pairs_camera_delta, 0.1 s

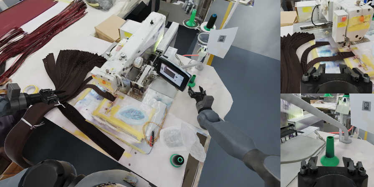R 371 -48 957, 6 -61 79, 100 6 -3, 64. L -424 1 790, 57 -17 81, 70 62 -36, 35. Camera 862, 0 -50 -87

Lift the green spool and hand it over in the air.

R: position x=+3 y=-18 z=+23 rotation rx=+0.0 ry=+0.2 rz=+0.4 grip=-4 | L: grip=+1
